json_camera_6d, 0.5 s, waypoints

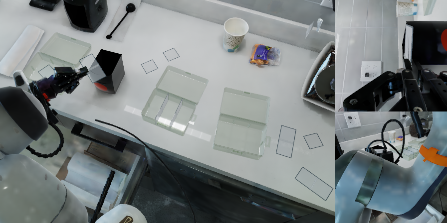R -275 -132 1009, 86 -46 22, 1 44 90, 5. Camera 962, 0 -45 -89
{"arm": {"position": [-0.275, -0.132, 1.009], "rotation": [0.506, 0.771, -0.387, 0.010, 0.444, 0.896], "gripper": 0.005}}

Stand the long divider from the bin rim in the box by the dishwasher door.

{"arm": {"position": [-0.280, -0.131, 0.998], "rotation": [0.504, 0.771, -0.388, -0.001, 0.450, 0.893], "gripper": 0.000}}
